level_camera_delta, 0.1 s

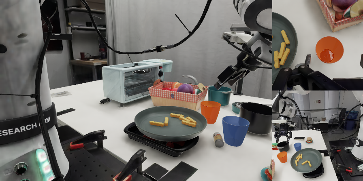R 321 173 673, -36 78 51, 82 1 57, 87. Camera 335, -1 26 97, 100 3 0

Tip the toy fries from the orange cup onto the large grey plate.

R501501500499500499501
